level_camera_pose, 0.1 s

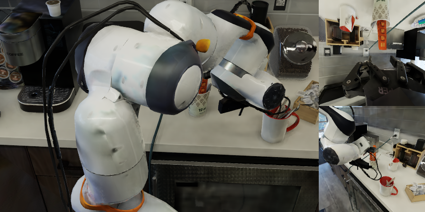R 160 643 1042, -30 28 91, -95 2 -32, 65. Camera 901, -1 62 79, 100 2 0
R540661511470528591405502468065

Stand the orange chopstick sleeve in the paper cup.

R539652503470527592405500469070
